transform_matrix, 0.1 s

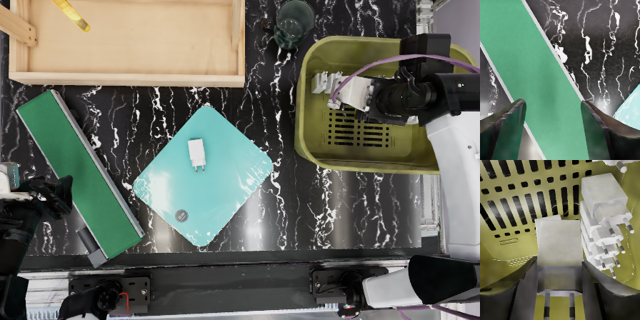R 438 -353 130, 17 -7 -98, 97 -14 18, 36. L 290 354 169, 81 0 -59, 0 -100 0, 51. Camera 313 0 741, 1 -4 -100, -2 -100 4
right matrix: 0.149 0.974 0.173 0.438 0.988 -0.139 -0.069 -0.353 -0.043 0.181 -0.983 0.130; gripper: 0.036
left matrix: 0.589 0.001 0.808 0.290 0.001 -1.000 0.001 0.354 0.808 0.000 -0.589 0.169; gripper: 0.051

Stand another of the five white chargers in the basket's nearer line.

right matrix: 0.080 0.995 0.056 0.432 0.994 -0.075 -0.084 -0.370 -0.080 0.063 -0.995 0.105; gripper: 0.025
left matrix: 0.589 0.001 0.808 0.291 0.000 -1.000 0.001 0.355 0.808 -0.001 -0.589 0.169
